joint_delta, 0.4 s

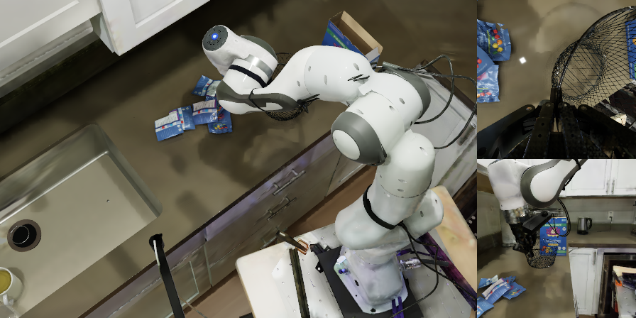R joints -5 8 27 -123 -25 120 43, 508 128 107, -1 -34 -94, -9 -93 34, 3. Camera -312 486 1575, 40 -15 -90, -34 -94 0

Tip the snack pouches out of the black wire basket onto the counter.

R516556492540443463527497
